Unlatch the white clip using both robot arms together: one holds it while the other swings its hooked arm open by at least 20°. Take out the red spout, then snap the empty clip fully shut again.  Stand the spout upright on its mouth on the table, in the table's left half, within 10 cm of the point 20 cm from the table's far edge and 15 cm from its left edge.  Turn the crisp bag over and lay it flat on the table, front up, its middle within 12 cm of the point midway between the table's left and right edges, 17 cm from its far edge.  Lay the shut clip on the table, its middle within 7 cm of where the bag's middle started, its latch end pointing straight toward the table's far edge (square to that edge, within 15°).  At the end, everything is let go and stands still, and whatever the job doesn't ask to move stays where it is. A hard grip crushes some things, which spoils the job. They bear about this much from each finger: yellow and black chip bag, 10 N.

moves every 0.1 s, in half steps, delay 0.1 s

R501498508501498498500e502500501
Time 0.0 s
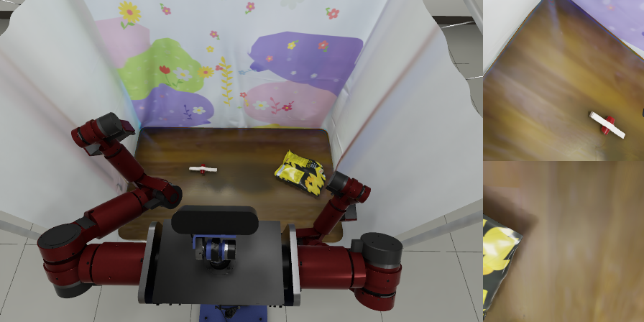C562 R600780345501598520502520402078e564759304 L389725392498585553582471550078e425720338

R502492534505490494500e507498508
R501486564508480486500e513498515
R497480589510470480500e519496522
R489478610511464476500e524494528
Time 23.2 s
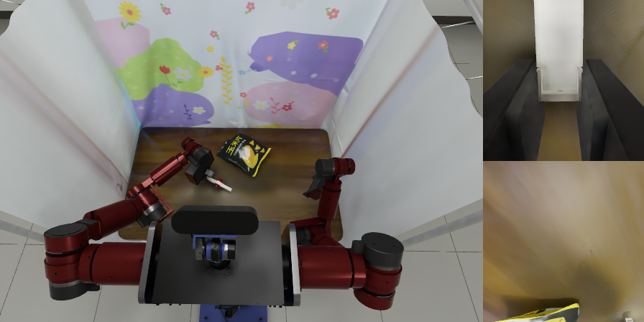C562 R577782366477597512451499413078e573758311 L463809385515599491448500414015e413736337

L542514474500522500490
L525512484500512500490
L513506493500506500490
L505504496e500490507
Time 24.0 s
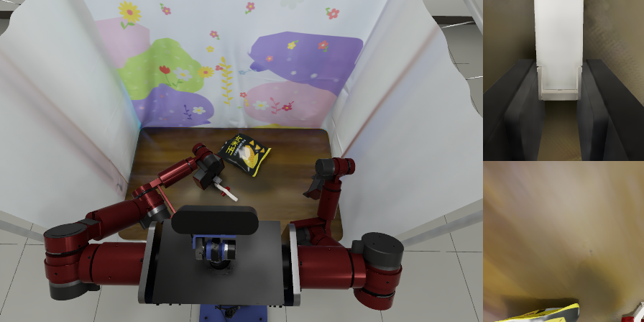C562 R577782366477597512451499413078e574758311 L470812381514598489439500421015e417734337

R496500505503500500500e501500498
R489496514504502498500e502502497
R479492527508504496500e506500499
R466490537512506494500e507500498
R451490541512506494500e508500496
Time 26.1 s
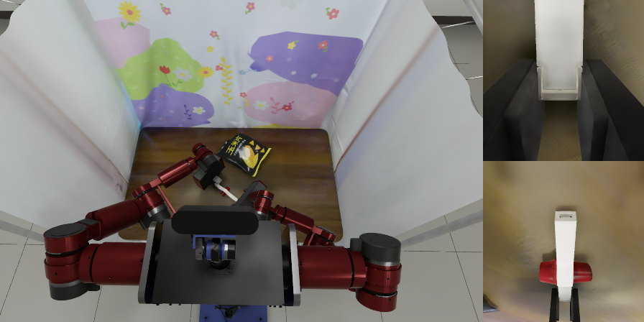C562 R500800357466591526439500420078e579759307 L470812381514598489439500421015e417734337

hold
hold
hold
R499506502499500502460
R496512502499500502460
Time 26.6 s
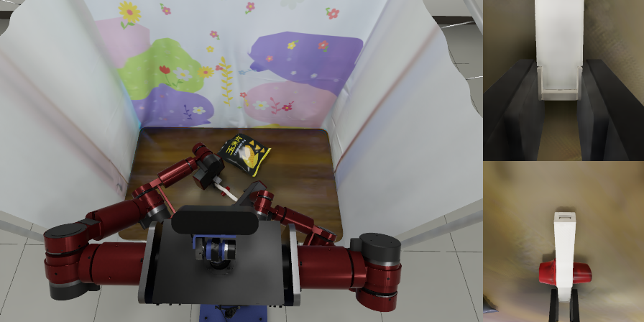C562 R500800358466590526439500420061e579759307 L470812381514598489439500421015e417734337

R494526505498500499473
R488538509498500499491
R488536509
R490532507
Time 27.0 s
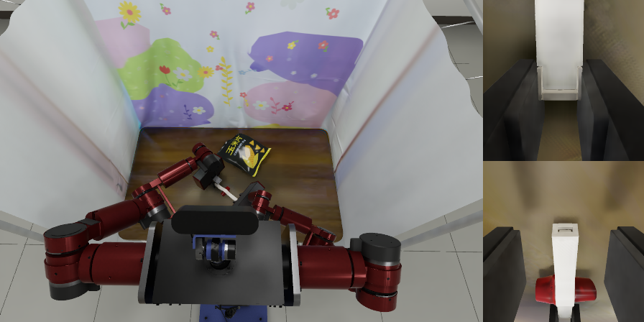C562 R498807359466591525439499421035e578759307 L470812381514598489439500421015e417734337

R492526504
R495518504
R496510502
R496506502
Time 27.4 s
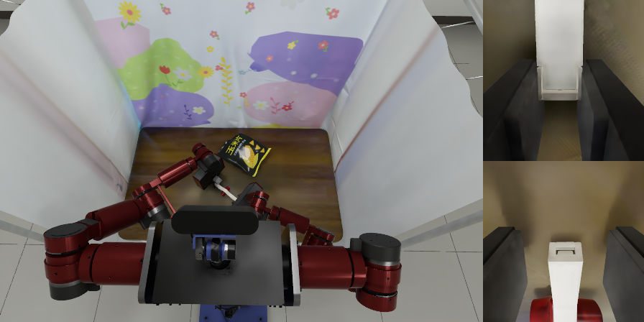C562 R497811360466591525439499421035e577759306 L470812381514598489439500421015e417734337

R499502502500500500465
R500500500500500500465
R500500500500500500483
R500500500500500500486
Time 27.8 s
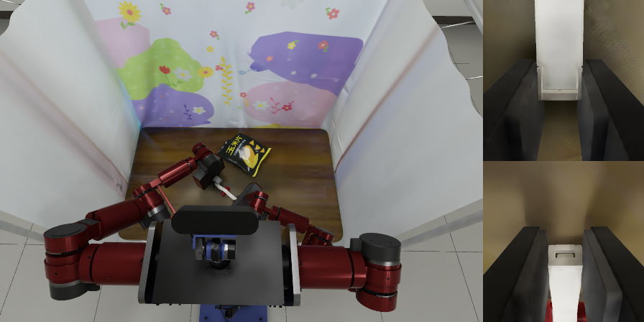C562 R497812360466591525439499421014e577759307 L470812381514598489439500421015e417734337

R500500500500500500486
R500500500500500500486
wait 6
R500496500
R499492502
R499486502498500496490
R499480502498502493490
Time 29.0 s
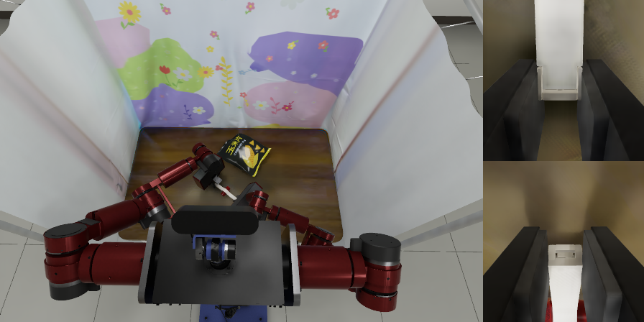C562 R497810360468592524439500421014e575758308 L470811381514598489439500421015e417734337

R495472504496500492490
R495466504493500492490
R492460507493500492490
R490458507493500490490
